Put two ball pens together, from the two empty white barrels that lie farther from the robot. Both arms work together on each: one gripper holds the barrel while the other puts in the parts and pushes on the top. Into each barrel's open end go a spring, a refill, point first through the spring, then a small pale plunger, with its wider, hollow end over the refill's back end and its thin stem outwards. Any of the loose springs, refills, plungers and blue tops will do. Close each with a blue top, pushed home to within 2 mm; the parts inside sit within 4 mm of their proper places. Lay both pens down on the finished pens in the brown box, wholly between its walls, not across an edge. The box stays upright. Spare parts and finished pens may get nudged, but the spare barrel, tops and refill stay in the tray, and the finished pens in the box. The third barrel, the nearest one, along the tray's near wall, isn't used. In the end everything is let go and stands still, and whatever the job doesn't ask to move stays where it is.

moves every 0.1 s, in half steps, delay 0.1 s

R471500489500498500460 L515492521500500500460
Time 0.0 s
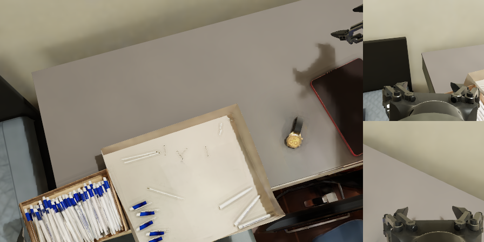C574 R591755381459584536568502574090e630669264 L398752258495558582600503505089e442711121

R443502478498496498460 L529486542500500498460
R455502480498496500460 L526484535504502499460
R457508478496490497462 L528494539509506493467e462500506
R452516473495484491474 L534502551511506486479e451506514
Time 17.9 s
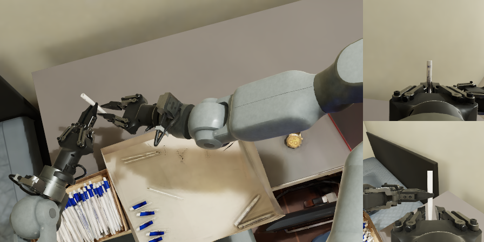C574 R443764327416550523531509595022e577663311 L443758330537505593582451470009e427746175

R551478488500498498491
R563480489502496498491
R561488490507484493494
R554496493512474488500
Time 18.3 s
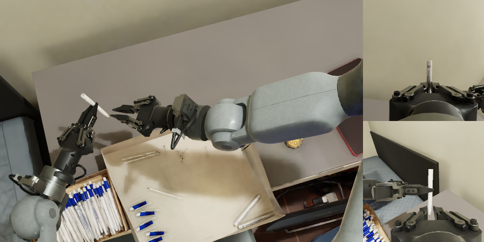C574 R454761323416551518525506597014e585659308 L443758330537505593582451470009e427746175

R548498502514472488500
R548502502514470488500e529476483
R550508503515470486500e525478486
R548508504515472486500
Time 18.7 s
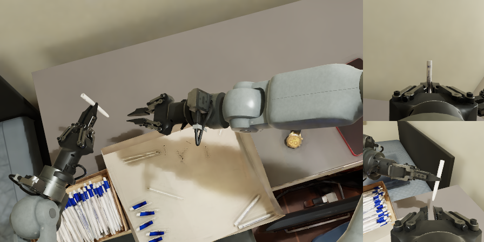C574 R463762321418557504502495600014e590653306 L443758330537505593582451470009e427746175

R546510504517470487500
R544512502517470487500
R544514502515470486500
R543514499514470488500
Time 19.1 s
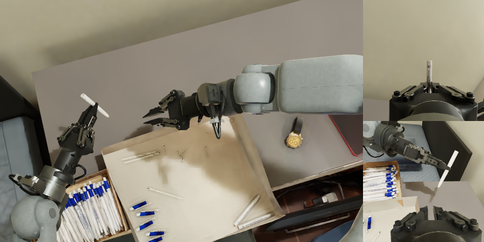C574 R472765320425565493478485596014e591649304 L443758330537505593582451470009e427746175

R542516501514470488500
R543518497515468486500
R539518499515468486500
R539520499515468486500e491494503
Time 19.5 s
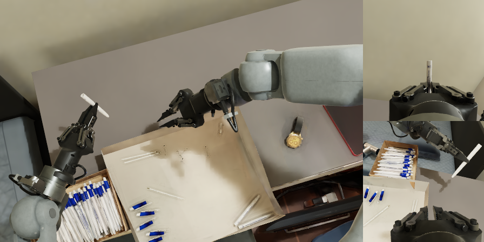C574 R481768318434573483455479587014e589646305 L443758330537505593582451470009e427746175

R539522499515468486500e491496503
R535522498514470488500
R537524496514470488500
R538526494515468486500
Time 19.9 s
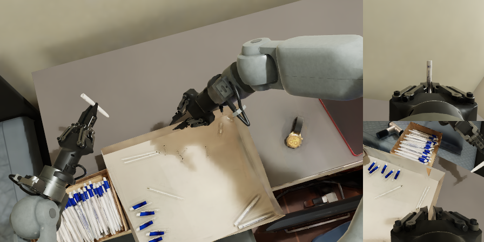C574 R489774317445580477434475571014e585644306 L443758330537505593582451470009e427746175

R537528496515468486500
R533528496515468486500
R535530498515468486500
R533530496515468486500
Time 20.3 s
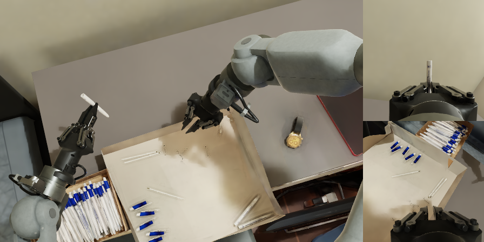C574 R497780317459588475417475550014e580642307 L443758330537505593582451470009e427746175

R531532497513468486500
R527534495513468486500
R527538495515468486500e474510510
R528540493515468486500e474512510
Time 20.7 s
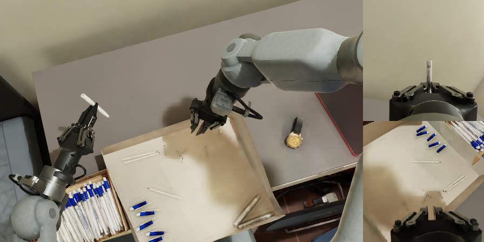C574 R503787317474594477406480527014e573642309 L443758330537505593582451470009e427746175

R522540490512468488500
R518540491512468488500
R517544493513468486500
R517544493513468486500
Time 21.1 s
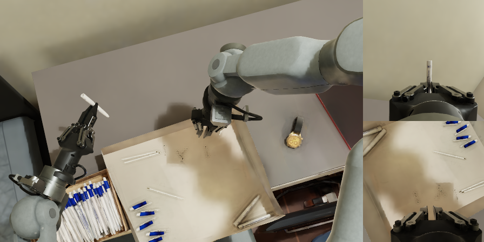C574 R508795317487598483401487503014e566644311 L443758330537505593582451470009e427746175

R511542494513470486500
R509536493510474488500
R507530493508478491500
R507526497505486495500e483518505
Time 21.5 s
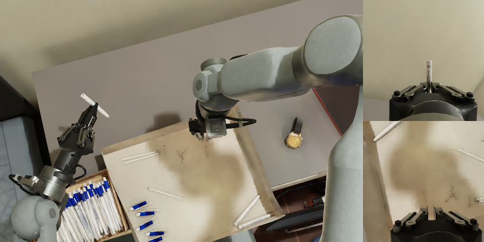C574 R510802316497599489402495483014e558647313 L443758330537505593582451470009e427746175

R505520497503492496500
R502518498503496496500
R500516500503494496500
R502516500503494496500
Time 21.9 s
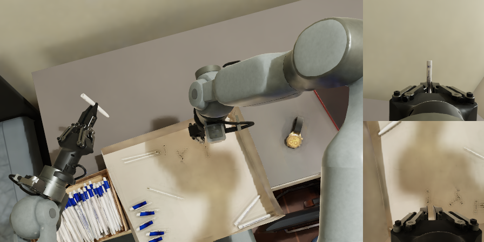C574 R510805316500600491402498478014e555649314 L443758330537505593582451470009e427746175

R502516500502494498500
R502512500
R502506500
hold
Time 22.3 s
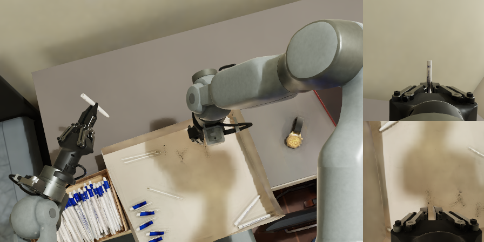C574 R510807316501600491403499476014e554651314 L443758330537505593582451470009e427746175

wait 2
R505512493
R506520489
R509522483
R506514489
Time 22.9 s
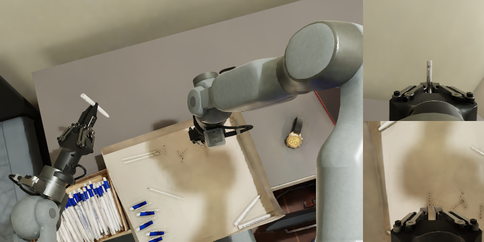C574 R511810315501600492403499476014e553653314 L443758330537505593582451470009e427746175

R503512494
R500514498
R500516498
R500514498
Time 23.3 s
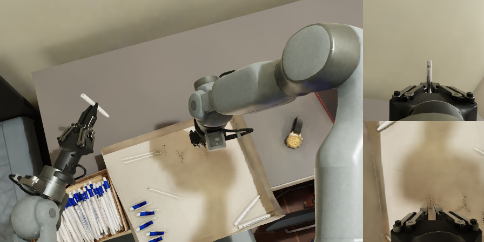C574 R512813314501600492403499476014e553655315 L443758330537505593582451470009e427746175

R500510500
R500508500
R500508500
R500506500
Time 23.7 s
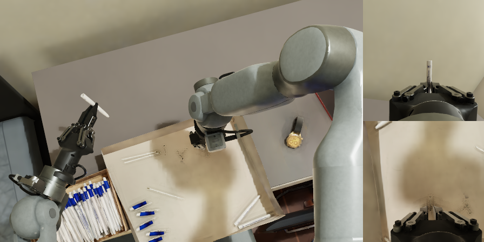C574 R512815314501600492403499476014e552656315 L443758330537505593582451470009e427746175

hold
hold
hold
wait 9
R500504500500500498487
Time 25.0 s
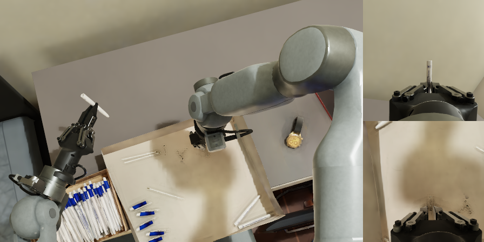C574 R512815314501600492403499476013e552656315 L443758330537505593582451470009e427746175

R500504500500500498487
R498502498500500500494
hold
hold
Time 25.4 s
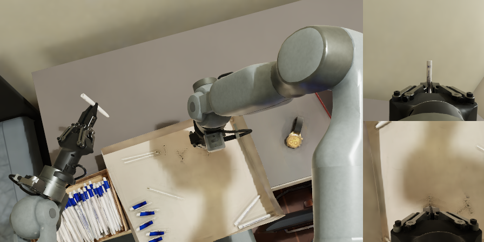C574 R512815314502600492403500475004e552655315 L443758330537505593582451470009e427746175

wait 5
R496472499502500502498
R492442501
R478414508510490510498
R465400514517480519498
R456398511519476521498
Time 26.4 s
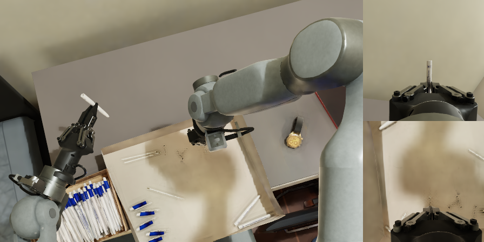C574 R507801315495600498406494468004e557646313 L443758330537505593582451470009e427746175

R451402516521478522498
R443406514519478521498e551448476
R440410516519478521498e551458476
R432412519520480524498
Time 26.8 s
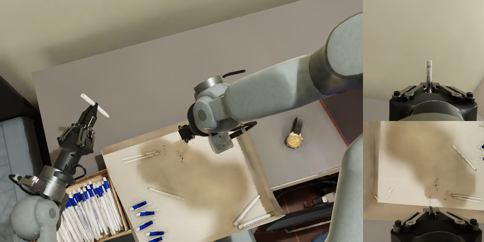C574 R496783318479597510414487451004e565634309 L443758330537505593582451470009e427746175

R430414516518478523498
R428418516519478521498
R427420522521478522498
R424424519521478522498
